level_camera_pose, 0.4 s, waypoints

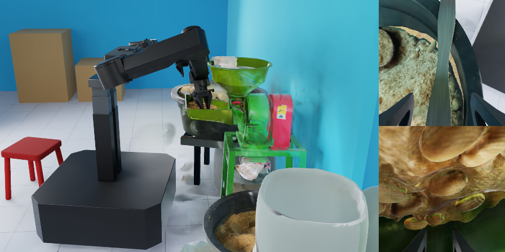R 75 558 1734, 21 91 -35, 93 -7 36, 23. L -8 489 2173, 19 82 -54, -94 0 -33, 54. Camera 1181, 0 34 94, 100 0 0
R519640683521591465593493536023 L498622793519582446406500467054

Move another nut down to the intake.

R518643683519591464593494536024 L498622793519582446406500467055
